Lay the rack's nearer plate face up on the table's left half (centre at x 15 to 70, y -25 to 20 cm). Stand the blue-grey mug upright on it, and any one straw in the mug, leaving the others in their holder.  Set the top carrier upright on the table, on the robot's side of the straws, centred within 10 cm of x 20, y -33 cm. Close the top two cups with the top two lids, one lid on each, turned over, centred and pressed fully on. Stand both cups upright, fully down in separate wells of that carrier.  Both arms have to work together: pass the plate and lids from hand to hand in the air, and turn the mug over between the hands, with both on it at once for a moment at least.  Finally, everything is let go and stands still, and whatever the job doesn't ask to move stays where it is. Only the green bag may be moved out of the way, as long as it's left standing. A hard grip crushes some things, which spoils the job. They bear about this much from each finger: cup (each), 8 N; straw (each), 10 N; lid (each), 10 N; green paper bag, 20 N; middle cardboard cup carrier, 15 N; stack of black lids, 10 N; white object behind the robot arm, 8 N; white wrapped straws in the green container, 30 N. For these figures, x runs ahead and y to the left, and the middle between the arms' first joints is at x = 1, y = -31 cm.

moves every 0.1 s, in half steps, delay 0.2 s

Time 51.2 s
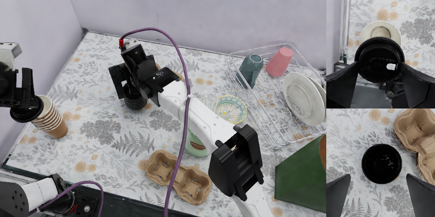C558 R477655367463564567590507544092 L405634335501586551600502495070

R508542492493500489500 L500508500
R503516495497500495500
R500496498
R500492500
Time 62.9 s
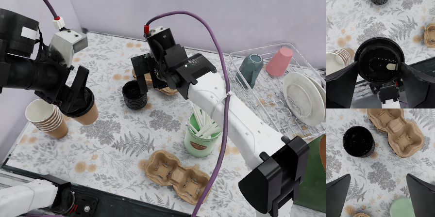C558 R500638360472569567593504536092 L453616327535580548579502439070

R566480503497502495500 L553524479490510509500
R573478503497504495500 L572524473492518508500
R559480505 L554520483494512508500
R561468506 L552516486495510505500
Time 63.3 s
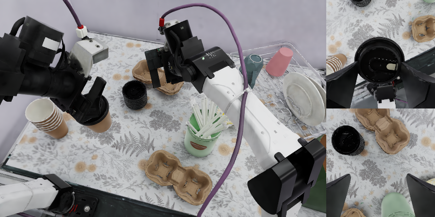C558 R510634361474570567594503533092 L463617321540582540570501429070

R561458504501502498500 L556514487497512505500
R569448506501504498500 L575516478499518504500
R557454505 L560512486499514504500
R535468502 L558512486500512502500
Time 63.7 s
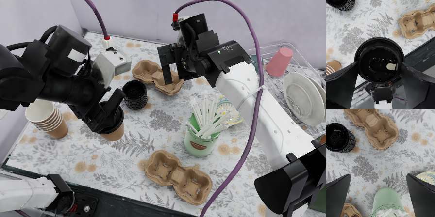C558 R518631362477571567595503530092 L472619317544584533561500420070

R516486496 L562512485500512502500
R506496499 L577514478502518501500
R504496501 L562514483501514504500
R503496503 L561516488501512504500
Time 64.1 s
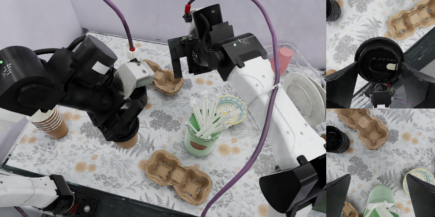C558 R523627362479570568596502528092 L482621312547584527550500413070

R503494503 L564516485502514501500
R503494505 L580520473502520501500
R503496503 L561518481502514501500
R503500503 L562522483500514502500
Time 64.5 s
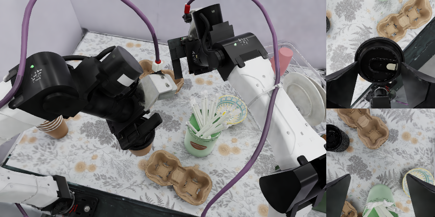C558 R523626362478570568596502529092 L492623307549584521539500408070

R503504503 L565522480502516501500
R502504501 L579526469502524501500
R500504502 L564524476502518501500
R500504502 L563528479502520501500
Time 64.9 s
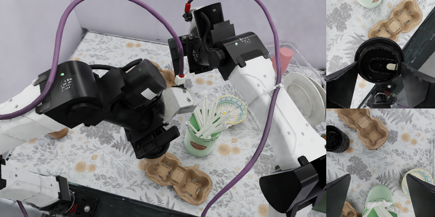C558 R523626362478570568596502529092 L501626303551585516530500405070

R500504502 L564530476502522500500
R500504500 L578536465502530500500
R498504500 L563532471500526500500
R498504500 L561538473500526500500
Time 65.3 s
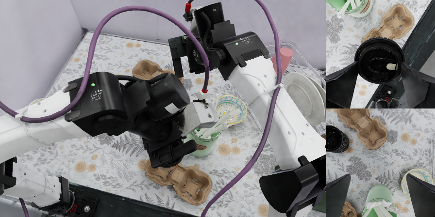C558 R523626362478570568596502529092 L510631299552585510520500402070

R498504500 L559538473500528500500
R498504500 L563542471502530500500
L555544471500528502500
L544542477500526502500
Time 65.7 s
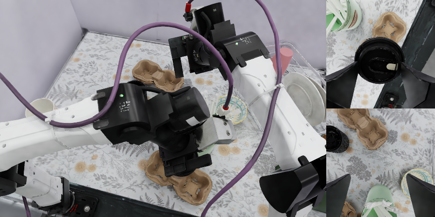C558 R523626362478570568596502529092 L518636295552585503507500400070

L533536484500522500500
L525536486500520500500
L521540487500518502500
L515546486499516506500
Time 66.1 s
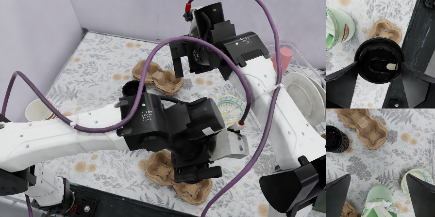C558 R523626362478570568596502529092 L524639293554584498497500400070

L509550486500516508500
L507550486500514508500
L505548486500514508500
L507546486500514508500
